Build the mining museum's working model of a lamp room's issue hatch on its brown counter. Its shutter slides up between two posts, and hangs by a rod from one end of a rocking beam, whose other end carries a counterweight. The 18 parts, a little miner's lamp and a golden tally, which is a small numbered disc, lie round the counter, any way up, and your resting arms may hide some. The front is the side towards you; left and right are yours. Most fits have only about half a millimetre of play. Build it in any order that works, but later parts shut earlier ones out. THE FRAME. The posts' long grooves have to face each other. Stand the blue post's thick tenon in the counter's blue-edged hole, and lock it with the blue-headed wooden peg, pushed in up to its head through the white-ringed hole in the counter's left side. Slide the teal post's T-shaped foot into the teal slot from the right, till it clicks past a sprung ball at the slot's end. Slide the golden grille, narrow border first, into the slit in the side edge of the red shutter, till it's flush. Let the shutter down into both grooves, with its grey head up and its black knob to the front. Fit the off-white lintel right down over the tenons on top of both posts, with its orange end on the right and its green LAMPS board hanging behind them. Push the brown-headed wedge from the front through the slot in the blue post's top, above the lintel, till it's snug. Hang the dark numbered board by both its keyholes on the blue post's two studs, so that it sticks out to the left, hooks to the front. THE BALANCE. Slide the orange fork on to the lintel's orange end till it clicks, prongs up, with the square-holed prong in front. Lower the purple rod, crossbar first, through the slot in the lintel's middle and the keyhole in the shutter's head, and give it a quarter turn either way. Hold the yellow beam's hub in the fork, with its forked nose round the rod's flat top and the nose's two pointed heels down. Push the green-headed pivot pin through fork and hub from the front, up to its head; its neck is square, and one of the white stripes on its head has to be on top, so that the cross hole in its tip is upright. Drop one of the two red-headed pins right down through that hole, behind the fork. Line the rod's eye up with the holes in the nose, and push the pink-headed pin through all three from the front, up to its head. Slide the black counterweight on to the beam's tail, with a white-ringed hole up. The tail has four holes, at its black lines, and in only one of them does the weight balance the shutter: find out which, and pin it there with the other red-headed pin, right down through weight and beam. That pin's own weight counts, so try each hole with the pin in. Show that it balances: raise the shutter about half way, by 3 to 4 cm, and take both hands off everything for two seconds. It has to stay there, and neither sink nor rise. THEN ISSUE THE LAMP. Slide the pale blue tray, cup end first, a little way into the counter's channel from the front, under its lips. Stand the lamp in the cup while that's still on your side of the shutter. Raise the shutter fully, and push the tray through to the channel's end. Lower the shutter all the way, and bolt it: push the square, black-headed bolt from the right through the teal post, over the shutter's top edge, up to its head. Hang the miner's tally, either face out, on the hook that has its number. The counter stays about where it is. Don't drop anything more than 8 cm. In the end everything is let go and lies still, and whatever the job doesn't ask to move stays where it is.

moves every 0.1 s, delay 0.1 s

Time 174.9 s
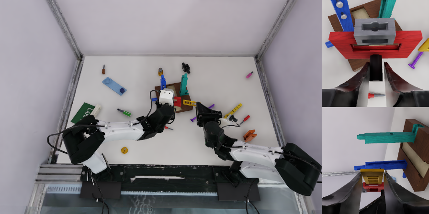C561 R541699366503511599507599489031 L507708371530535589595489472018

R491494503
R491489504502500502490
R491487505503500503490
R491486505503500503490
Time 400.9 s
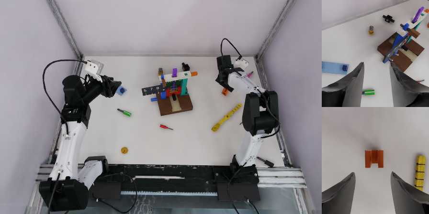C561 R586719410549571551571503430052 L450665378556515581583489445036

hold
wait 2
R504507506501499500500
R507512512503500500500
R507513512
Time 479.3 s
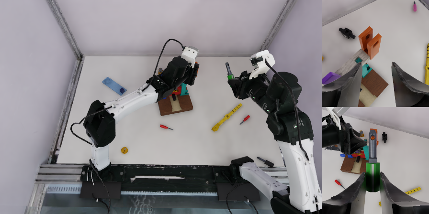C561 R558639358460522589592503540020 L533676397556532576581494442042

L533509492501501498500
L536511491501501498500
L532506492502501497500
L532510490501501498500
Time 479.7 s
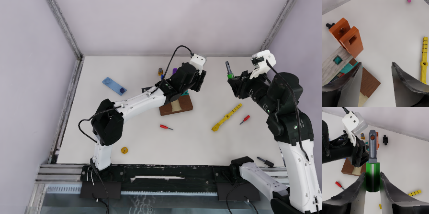C561 R558638358459520589591503541020 L540684393558536573579495439042

L532510489501501498500
L535513488501502498500
L531509490502501498500
L531512488501501498500
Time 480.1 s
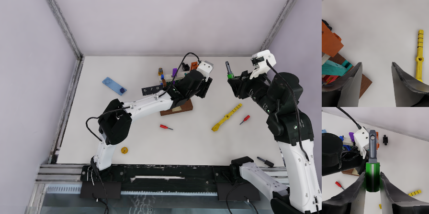C561 R558638358459520589591503541020 L547692389560540569577495436042

L531512487501501498500
L534514485501502498500
L530509487502501498500
L530512485502501498500
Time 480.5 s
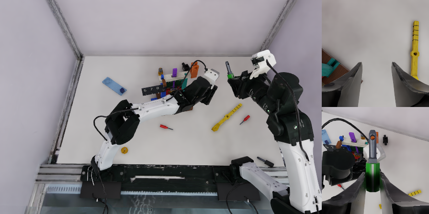C561 R558638358459520589591503541020 L555702384561545565574496433042

L530513484502501498500
L532516482502501498500
L528511486502501498500
L528513483501501498500
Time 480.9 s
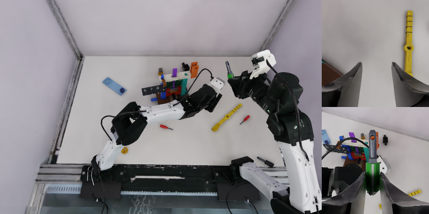C561 R558638358459520589591503541020 L560709379562547562572497430042

L528513483501501498500
L530516480501501498500
L527513483
L525515481502501499500
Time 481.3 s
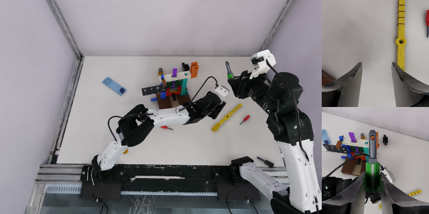C561 R558638358459520589591503541020 L566719372563551558569498427042

L522511484502501499500
L522508486503500498500
L521506488503500497500
L519505489503500497500
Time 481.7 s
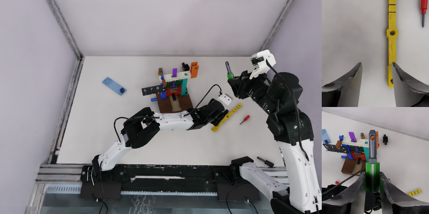C561 R558638358460520589591503541020 L568725368563554556567499426042

L518502490502500497500
L516500492502499497500
L516499493502499497500
L515499493503499497500
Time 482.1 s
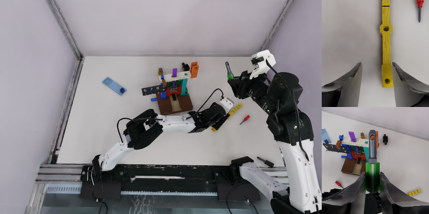C561 R558638358460520589591503541020 L570729365564555554565499424042

L515499493503499497500
L515499492503499497500
L514498494503499497500
L513496496503499497500
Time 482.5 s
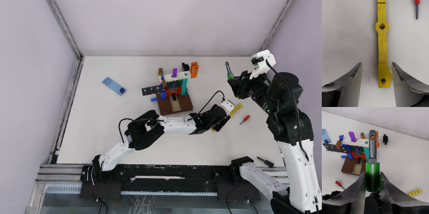C561 R558638358460520589591503541020 L571731363564555554565499424042

L512494498503498497500
L512493498503498497500
L512492499503498497500
L511493498503498497500
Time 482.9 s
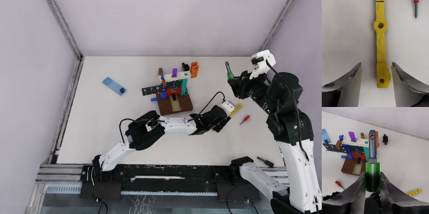C561 R558638358460520589591503541020 L572731363564555554565499424042

L509495498502498497500
L505497498
L503498500
L501498503
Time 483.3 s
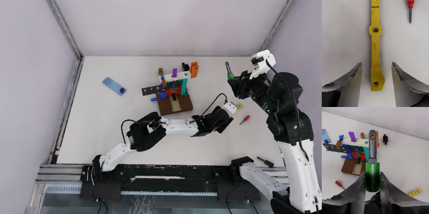C561 R558638358460520589591503541020 L574730362564553555565500424042

L500498503
L500499502
hold
hold
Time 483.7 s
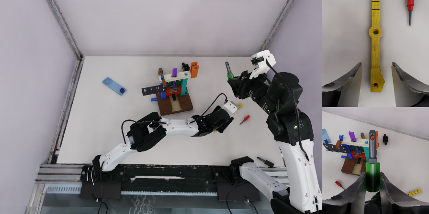C561 R558638358460520589591503541020 L575729362564552556566499425042

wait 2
L503508505
L507514510
L507515510
L505517509
L504514507
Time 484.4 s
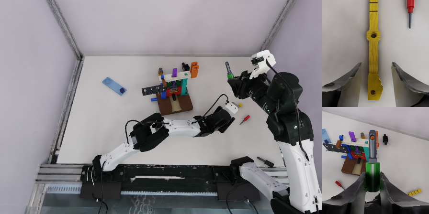C561 R558638358460520589591503541020 L577734363564553556566500425042

L505509509
L505507509
L503506508
L503506507
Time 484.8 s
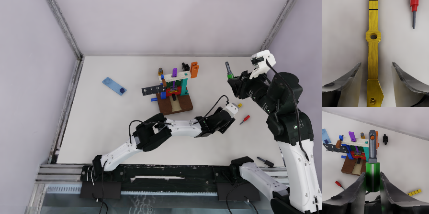C561 R558638358460520589591503541020 L579737364564552556566499425042

L503506507
L504506507
L503507507
L501505505
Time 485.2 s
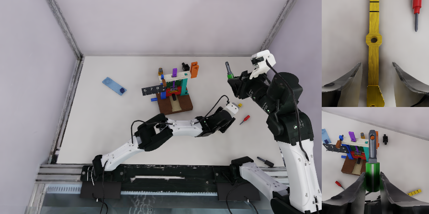C561 R558638358460520589591503541020 L580738366564552557567499425042

L500504504
L499501502
L500500502
L499501502
L500501502
L499501502
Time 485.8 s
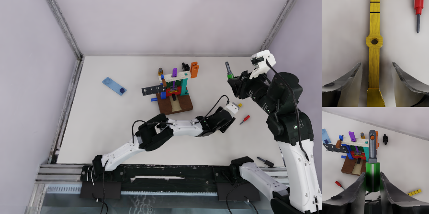C561 R558638358460520589591503541020 L580739367564552556567499425042

L499501502
hold
hold
hold
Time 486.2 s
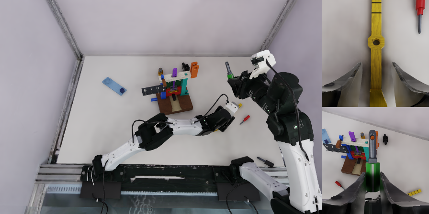C561 R558638358460520589591503541020 L580739367564552556566498425042

hold
L500501499500500501460
L500501500500500500460
L500501500500500500473
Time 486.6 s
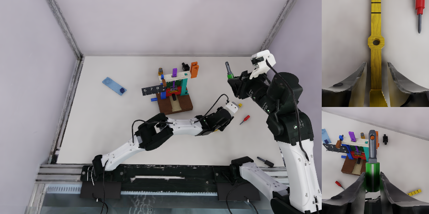C561 R558638358460520589591503541020 L580739367565552556566499425022

L499500500500500500486
L500500500500500500486
L499500500500500500486
L499492500501501502490
L499483500503503503490
L500463505509505503490
L502443511515507501490
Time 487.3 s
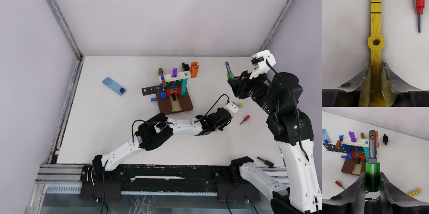C561 R558638358460520589591503541020 L580739367564553555565501424016

L501432515520509500490
L501422520525510499490
L502425518520508496490
L500423519522507495490
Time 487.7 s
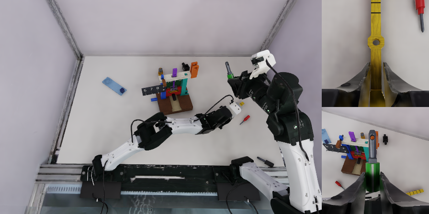C561 R558638358460520589591503541020 L580731371567547557556518419016

L497428517524507497490
L494430517527508499490
L493429517529508500490
L491424518530507500490
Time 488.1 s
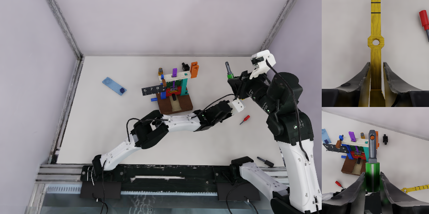C561 R558638358460520589591503541020 L580722375570539560550533420016

L490419518531506499490
L492430513524504498490
L491429511524504498490
L489429510525504498490
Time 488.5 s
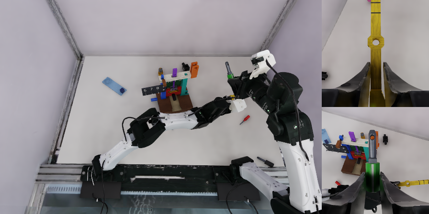C561 R558638358460520589591503541020 L578711380573527563543553427016

L485427510528503500490
L482421511530502500490
L486430508524502497490
L484428507524501497490
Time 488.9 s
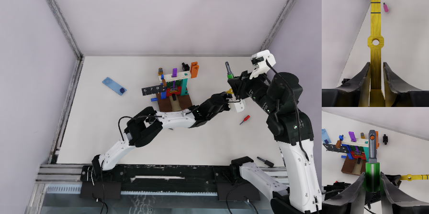C561 R558638358460520589591503541020 L576701384574517565537570439016

L482428506526501498490
L477426507528500500490
L473421507531499500490
L477431505524499498490
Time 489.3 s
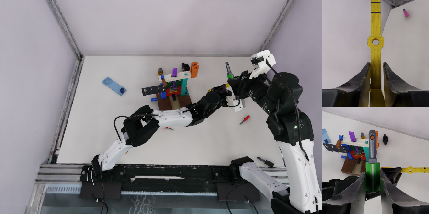C561 R558638358460520589591503541020 L572689387575505566532584457016

L475429503525499497490
L472429502525498498490
L466428502528498499490
L460424504530497499490
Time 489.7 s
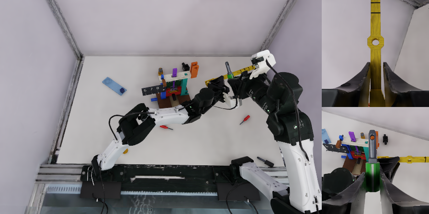C561 R558638358460520589591503541020 L568680389574495567530592473016

L467433501524498497490
L463438502521499496490
L461445502519500496490
L461454502516500497490
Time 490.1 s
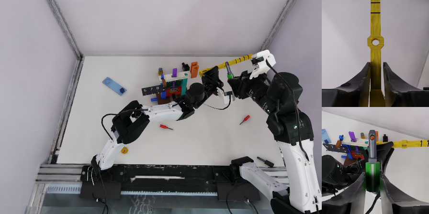C561 R558638358460520589591503541020 L559669393573484567528596493016

L458460505513500496490
L455465508510500495490
L452471509508501495490
L462472504507502495490
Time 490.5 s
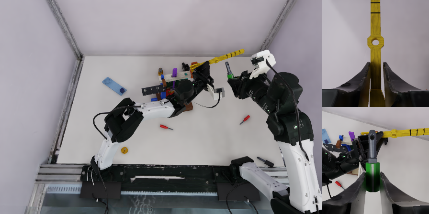C561 R558638358460520589591503541020 L549666398572480566526597501016

L464474502506501495490
L467476499505501495490
L467478497505501495490
L470478497505501495490
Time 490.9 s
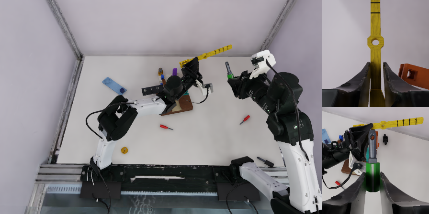C561 R558638358460520589591503541020 L537667404571479568526597503016

L475476496505501494490
L480480496504501495490
L486483493503502495490
L489486491502502496490
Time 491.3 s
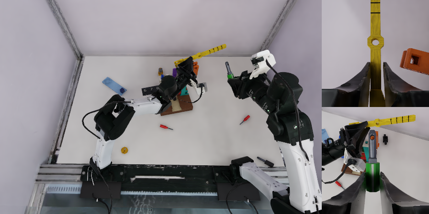C561 R558638358460520589591503541020 L533668406570478568526597505016

L491486491502502496490
L491487492502501496490
L490487493502501496490
L490489493502501496490
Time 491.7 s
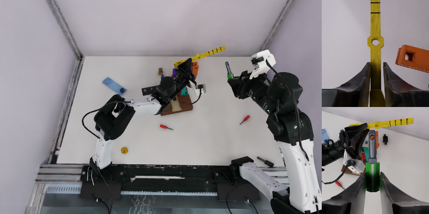C561 R558638358460520589591503541020 L532670405571479568525597504016

L490488494502501496490
L491486494502501496490
L493485494502501496490
L493485494502501496490
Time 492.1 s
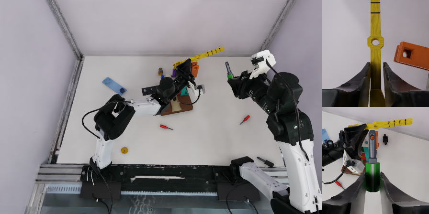C561 R558638358460520589591503541020 L532670405570479568525597504016

L493485494501501496490
L493485493501501496490
L494486494501501496490
L495484495502501496490
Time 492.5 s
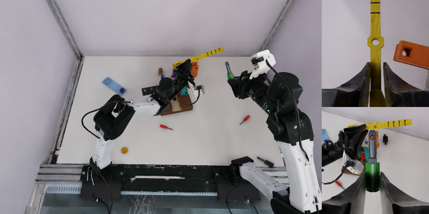C561 R558638358460520589591503541020 L531670405571479568525597504016

L497487497501501497490
L498495499
hold
L501506501
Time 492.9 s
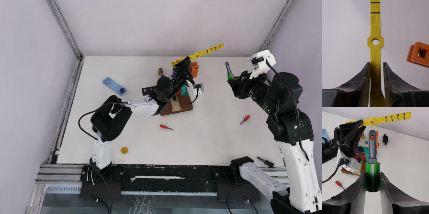C561 R558638358460520589591503541020 L530665404570474566529595506016

L502506501
L502505501
L502505501
L502505501
L501505501
L501505501
L501505501
L501504501
L501503500
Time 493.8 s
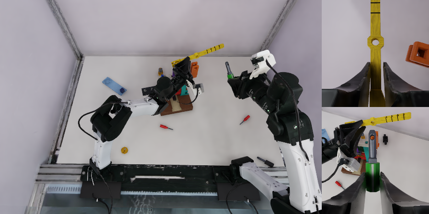C561 R558638358460520589591503541020 L530666404570475566529596505016

L501503500
L501502500
L500502501
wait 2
L502503499
L503505498
L503507498
L502509500
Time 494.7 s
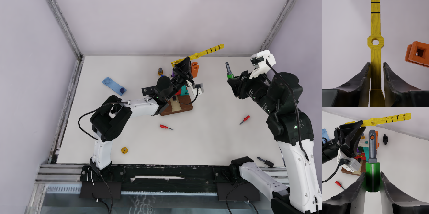C561 R558638358460520589591503541020 L530666404570476567528596505016

L502510501500499501490
L503511501
L503510501
L503509501
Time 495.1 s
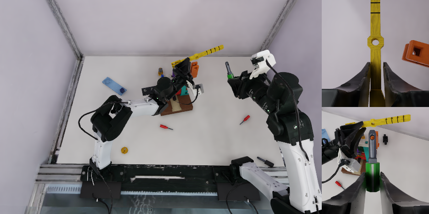C561 R558638358460520589591503541020 L530668404571477567528596504016

L502507500
L502504500
L501504500
L501504500
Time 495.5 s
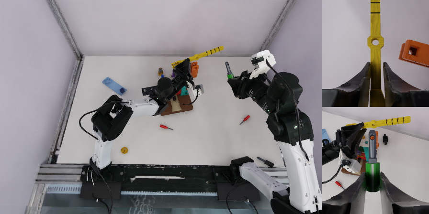C561 R558638358460520589591503541020 L530669404571477567527596504016

L502504500
L501503499
hold
L501498498
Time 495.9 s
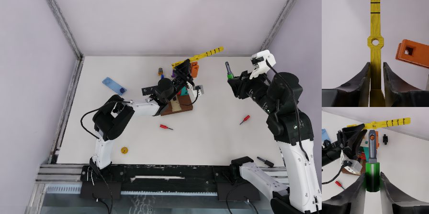C561 R558638358460520589591503541020 L530670404571477567528596504016

L501497499
L501498499
L501498499
hold
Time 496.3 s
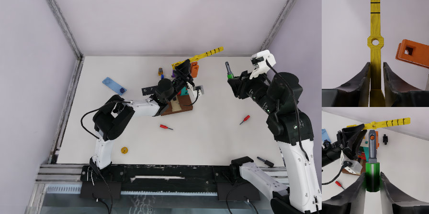C561 R558638358460520589591503541020 L530670404570477567527596505016

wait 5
L500499500
L500499499501499500490
L500501499
L500502499
L500504500
L500507501
L500507501
